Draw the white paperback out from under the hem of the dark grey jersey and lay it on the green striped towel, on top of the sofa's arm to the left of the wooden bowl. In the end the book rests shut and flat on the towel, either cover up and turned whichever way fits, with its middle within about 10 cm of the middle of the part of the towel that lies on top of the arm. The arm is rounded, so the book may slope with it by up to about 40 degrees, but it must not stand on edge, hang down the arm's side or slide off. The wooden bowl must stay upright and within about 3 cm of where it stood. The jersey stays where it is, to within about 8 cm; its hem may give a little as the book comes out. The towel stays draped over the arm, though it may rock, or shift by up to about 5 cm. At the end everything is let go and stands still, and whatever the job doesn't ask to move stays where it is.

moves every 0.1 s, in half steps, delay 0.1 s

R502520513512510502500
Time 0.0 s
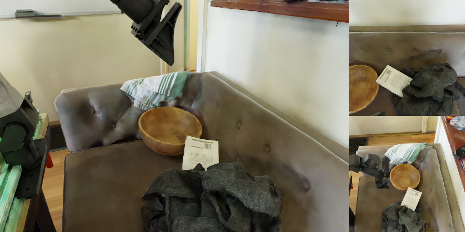C528 R497533383568568526535501406074

R504542528524520503500
R496570534533528508494
R484596537536530519494
R484598537538532520495
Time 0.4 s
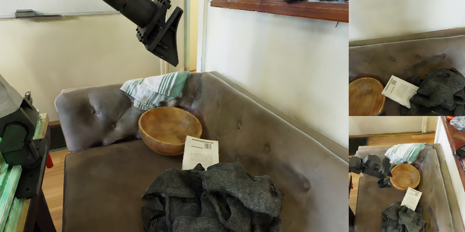C528 R500535388574561529527513405068

R487592536538534518500
R485592535538534518500
R486594533538536518500
R486596533538536520494
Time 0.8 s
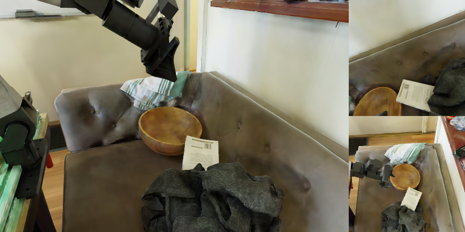C528 R500545395577556531513535407065

R486602531537536522494
R486610531535536523495
R487616529535536523500
R485616527535536523495
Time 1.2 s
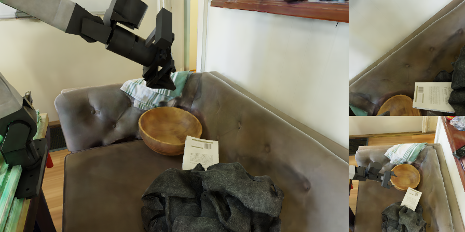C528 R501553403581550532498556417057

R486614525535538523500
R485614523535538523500
R485612523535538523500
R484614518533538523496
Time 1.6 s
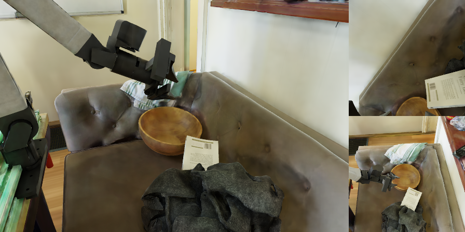C528 R502564410584546530484573433052

R485614516533538521500
R484616512533538521495
R483618507533538521500
R484620504533538521500
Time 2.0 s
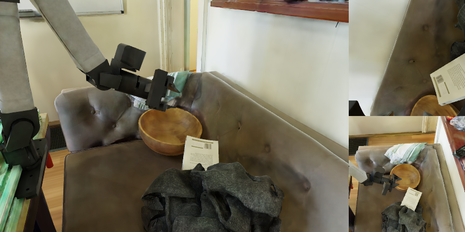C528 R503576417586543526472584454046

R485618502534538519500
R485614495530536518500
R485600493526532516500
R491580495524528511500
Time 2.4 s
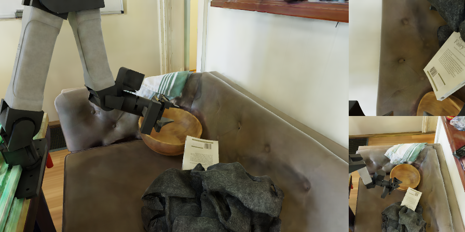C528 R502591421587544520461589477046

R497550495517520507500
R497544497513518506500
R495542494509514505500
R490548497509512505500
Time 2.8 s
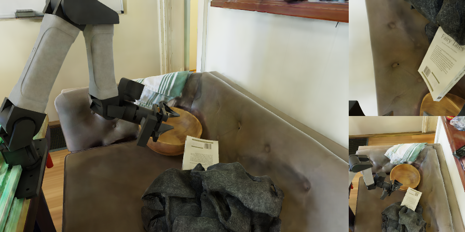C528 R502597422588544517457590491046

R488548492505510506500
R488546492504510507500
R489542495503510505500
R491540495503510505500
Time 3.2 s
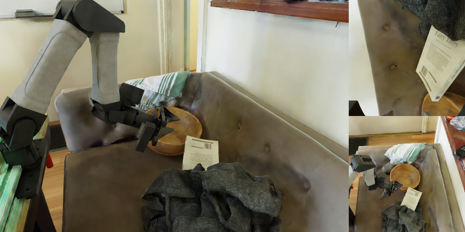C528 R502600422589543515456590499046

R489542495503508505500
R488538490500506506500
R489532488496504505500
R489528488494502505500
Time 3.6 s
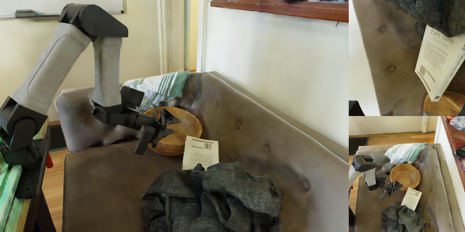C528 R503602423589543514456590504046

R488528490494502505500
R486530490493502504500
R486530490493500504500
R488524490494500505500
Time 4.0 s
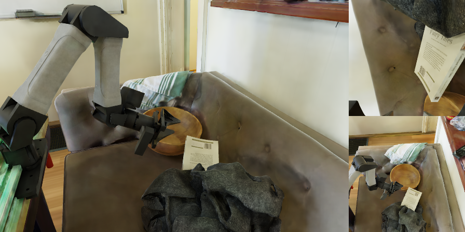C528 R502603423589543513456590504046

R492512491
R495506494
R495506494
R494506494
R495506494
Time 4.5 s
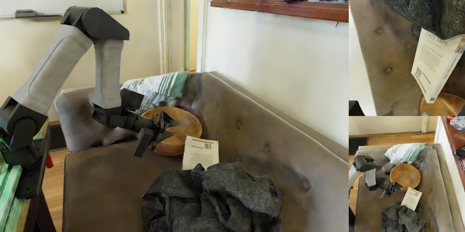C528 R502605422589544512455589503046

R495506496
hold
hold
hold
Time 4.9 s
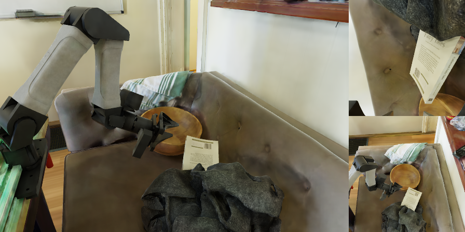C528 R501606422589545512454589503046

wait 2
R505524504499510489500
R513548506500522479500
R517568507498532472500
R524564503500538466500
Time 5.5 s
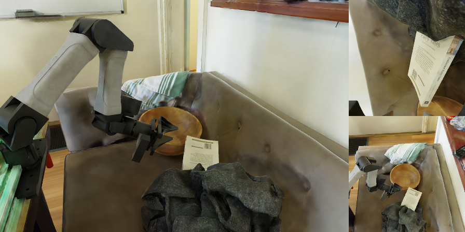C528 R501612423591540508460591504046

R530552499502540465500
R530550492504540468500
R527542487504534474500
R523536486504530480500
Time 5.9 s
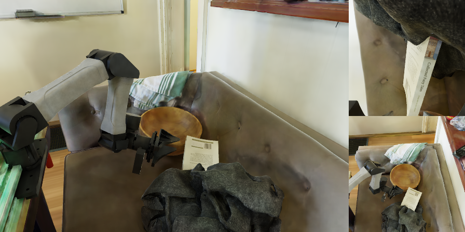C528 R504624424597524493476597510046

R529522488502522486500
R536510492504516489500
R529500494504510493500
R531498493501508496500
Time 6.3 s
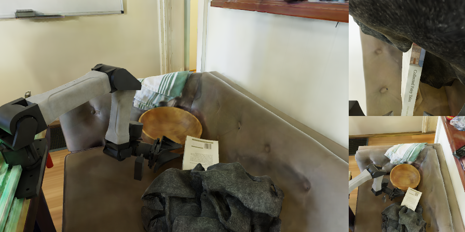C528 R506630423597518484484598514046

R537496488500506500500
R540498487500506500500
R531500493
R529498501
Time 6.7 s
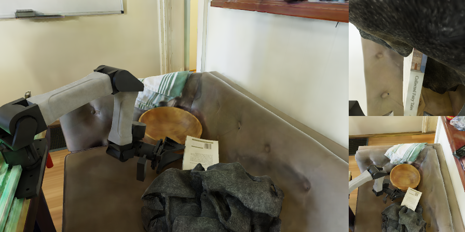C528 R509629421597517481486598515046

R529500502499500502500
R532502499
R534500498
R531498501501498502500
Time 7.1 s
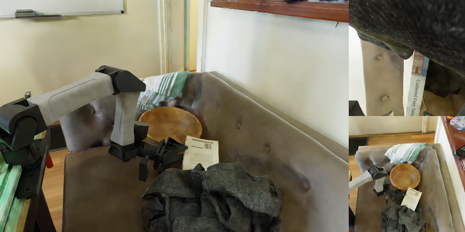C528 R512630421596517480486598516046

R524500503
R519498506
R517494507
R517494507
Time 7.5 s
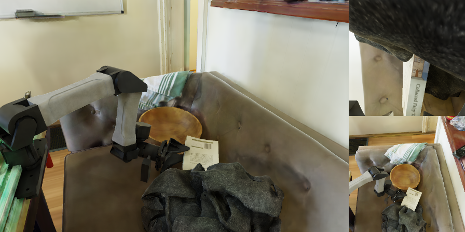C528 R513630420596518480485598516046

R517494507
R515492507
R510492507
R506494506
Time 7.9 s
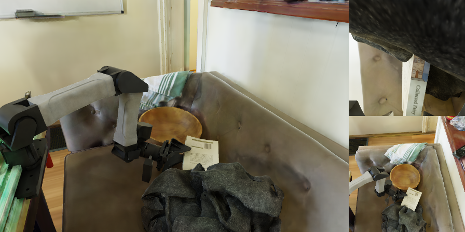C528 R514630420596519480484597516046

R505492506
R503492503
R504494501
R504494501
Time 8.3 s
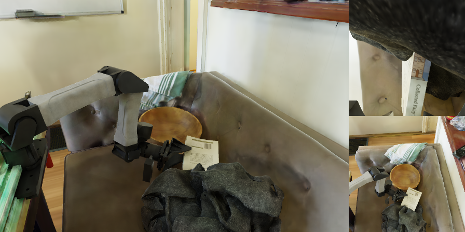C528 R515631421596519481484597515046

R504494501501502498460
R501494502501502498460
R501490502503502497468
R502488501503504497476
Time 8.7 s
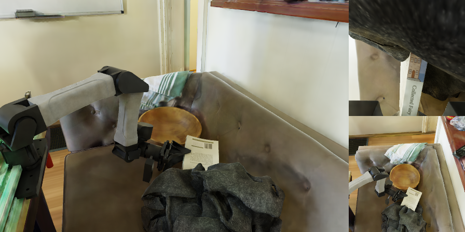C528 R515631421596520481482597514024

R502488501503504497476
R502488501503504497476
R502488501
R502488499
R502488499
R502490499
R502490499
R504490499
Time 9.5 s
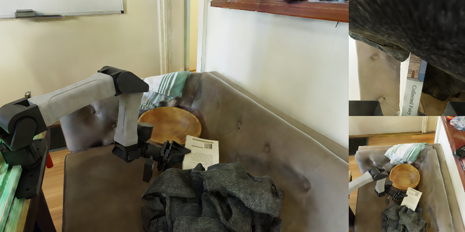C528 R515631421596520481483597514024

R504490499
R502492501
R502494501
R502496501
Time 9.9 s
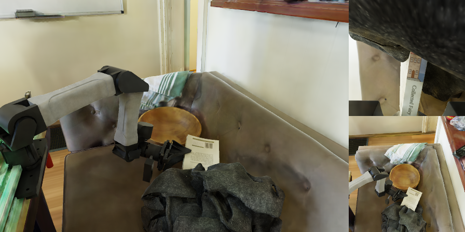C528 R515631421596519480483597516024

R503486505504494499490
R502478513508486500490
R500472521511478505490
R499472523510470509490
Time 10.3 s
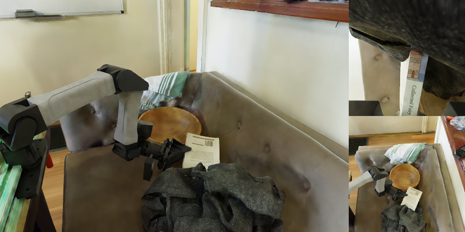C528 R515628422597519482484597517024

R498472527507466512490
R498474527504464514490
R499472531501462517490
R495472536497458518490
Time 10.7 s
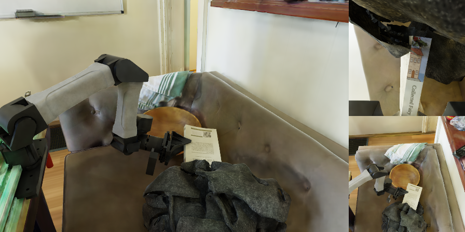C528 R515622426597524496477595519024

R493466544492456519490
R491462551488456517490
R484450558488454511490
R481438561489450507490
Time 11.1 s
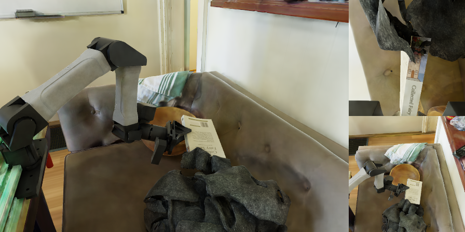C528 R514613433594532512466593512024

R473428561492448500490
R462424568495440494490
R450420575499436491490
R445420577499432489490
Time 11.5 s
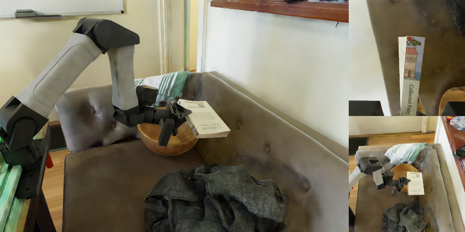C528 R514598441591529528468595503023

R444418581500432487490
R441420584500430487490
R433434590500430487490
R429444595500430485490
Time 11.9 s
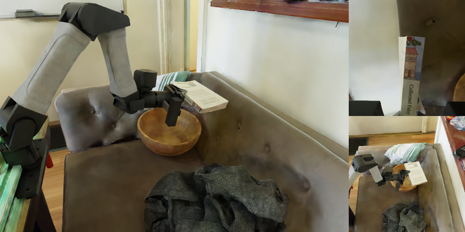C528 R510581451584522550476597498023

R429458602502432486490
R426460605503434484490
R430466592504442487490
R423474596504440487490
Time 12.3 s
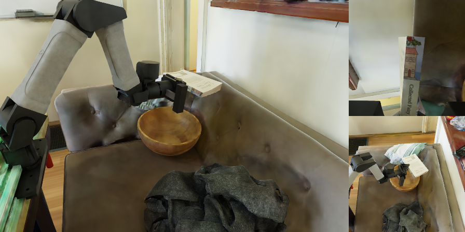C528 R505574462573516567484599493023

R418486596502440488490
R424494590502444488490
R419508592502444488490
R416526591497442491490
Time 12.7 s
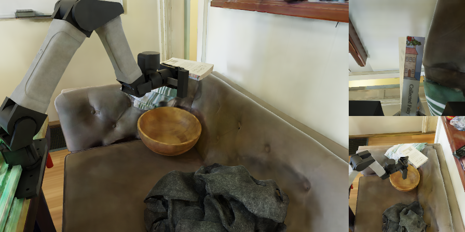C528 R500565474560507580494600496023

R419546582494446494490
R414556583492444493490
R415560587494442492490
R422558579494446492490
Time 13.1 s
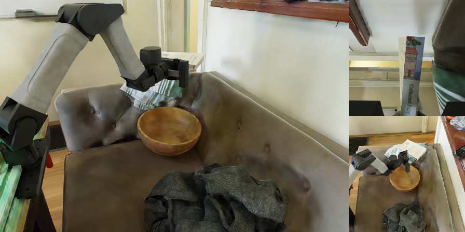C528 R493563486546503589501600496023

R420570576495446490490
R425578573495446490490
R429586568494448492490
R435584543493458496490
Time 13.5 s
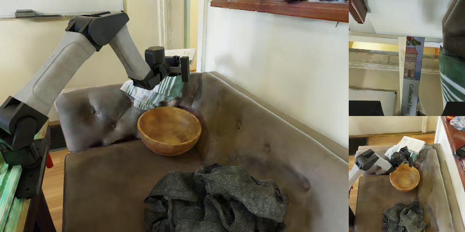C528 R489565499531499595508600498023

R438582533492462498490
R444576531494464498490
R449572530495466496490
R449574524494466498490
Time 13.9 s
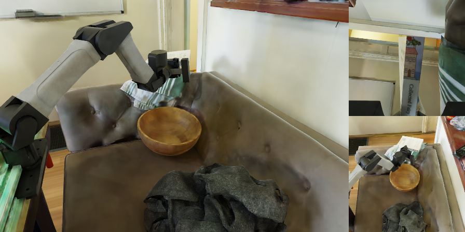C528 R486569505522498597511599499023

R448576520492468498490
R447576517492470500490
R447574515494470500490
R449572516494470500490
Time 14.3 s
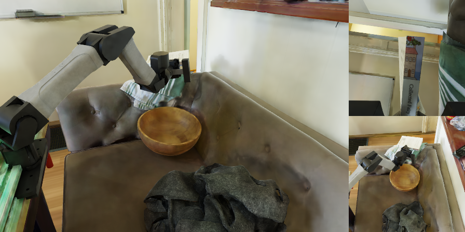C528 R485571508518498598514599500023

R450572514494470500490
R451570508493474502490
R453568504493476502490
R454566501491476501490
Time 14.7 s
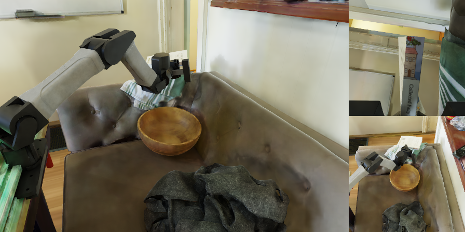C528 R484572510515497599515599501023

R456564501493476502490
R456562499493476502490
R456562499493478502490
R459558496493480504490
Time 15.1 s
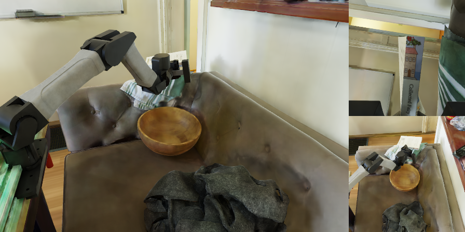C528 R483574510513497599515599501023

R465544498493484502490
R476522497498488501490
R488498498501492498490
R494496498
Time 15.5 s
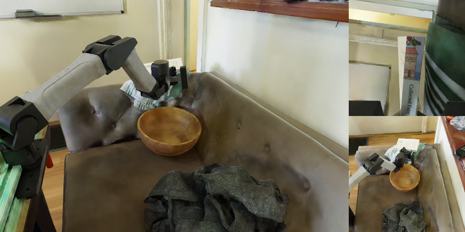C528 R479581510506501600513599498023

R500496500
R504496501
R506496500
R506498500
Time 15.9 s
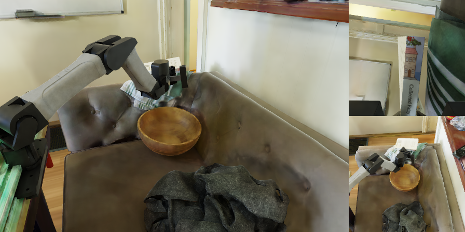C528 R478580510503501600514599499023

R506500500
R506500500
R507508498
R506516495
R506520495
R506522495
R506518495499502502514
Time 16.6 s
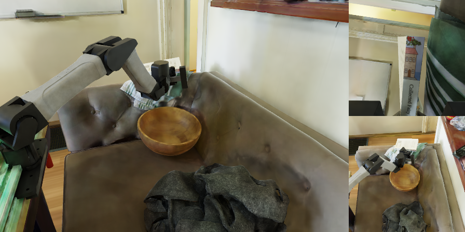C528 R478581510503500600514599500023

R506516495499502502513
R503516497498502501512
R503520497495502503500
R502526494494502505500
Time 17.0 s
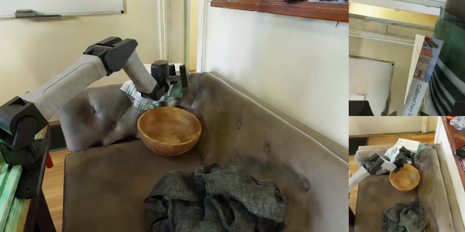C528 R478580510503497600516599502035

R504526495494502505500
R502526494494502505500
R499526496494502505500
R499524483494502505500
R501524471494500505500
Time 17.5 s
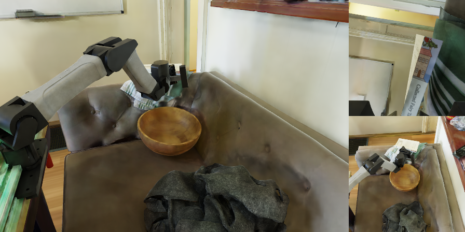C528 R478580510503498600515599502035

R498520453494500505500
R501508442
R503490428497500503510
R504478418498498501510
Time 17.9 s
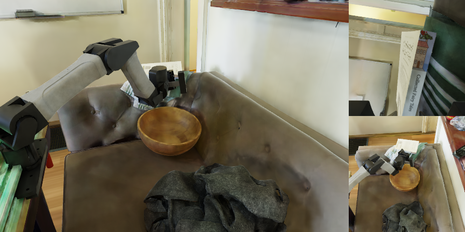C528 R477585504505499600514599500036

R502444419498498501517
R500412425500496500510
R498364445506496495516
R498332460511494491509
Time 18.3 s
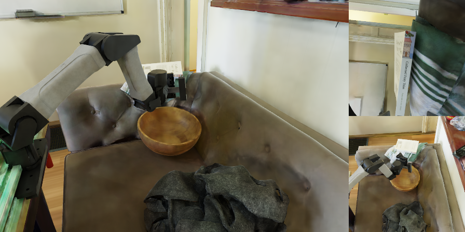C528 R477584491506505600510599494058

R497366476511496493505
R496418484508496494500
R494472486
R494496486
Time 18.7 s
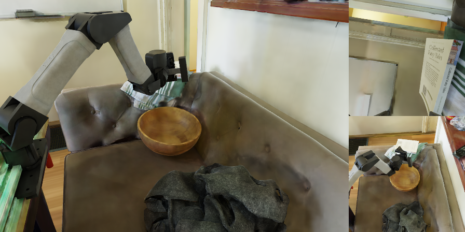C528 R478565489506498600515599501065

R494494486
R496492486
R497486489
R502480494
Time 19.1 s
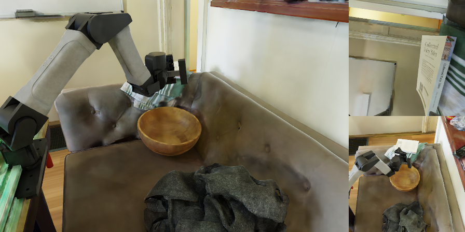C528 R477568488505501600513599499065

R501476498
R500480500
R500490500
hold
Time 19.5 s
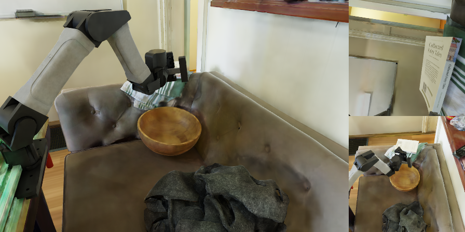C528 R477565487504499600514599500065

R500506500
R500506500
R500506500
R500506500
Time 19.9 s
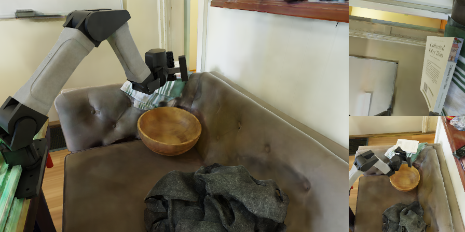C528 R477564487504499600514599500065

R500504500
R500504500
R500504500
hold
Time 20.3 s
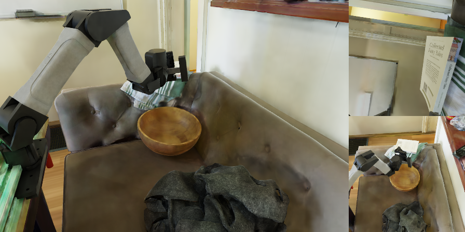C528 R477564487504499600514599500065

hold
hold
hold
hold
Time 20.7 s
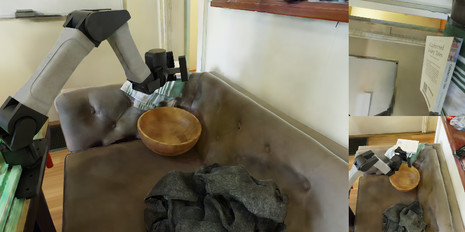C528 R477564487504499600514599500065

done
